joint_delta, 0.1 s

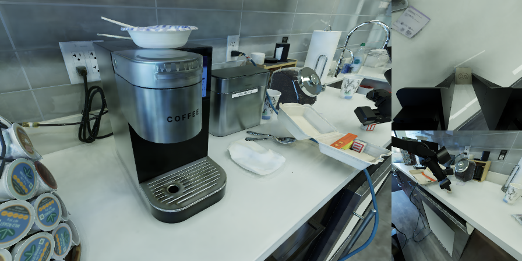R joints -34 136 125 -48 1 -7, 483 -330 29, 42 -31 -85, -48 -87 8, 26. Camera 282 620 381, 73 -48 -49, -55 -83 1

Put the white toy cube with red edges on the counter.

R500500500500500500514
